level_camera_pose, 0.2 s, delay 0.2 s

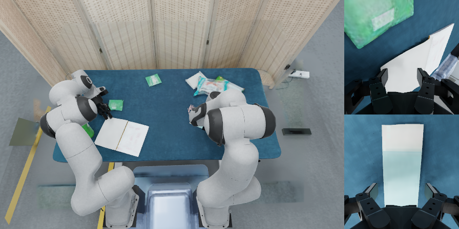R 226 1185 552, 0 100 -1, -41 -1 -91, 80. L -414 1174 594, 47 67 -57, 71 -68 -21, 51. Camera 1211, 0 89 46, 100 0 0
R557796388500600499459499409080 L396794399547567443571432479051

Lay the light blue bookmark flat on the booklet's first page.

R558798388500600500458500409080 L396794399547567442571432479052
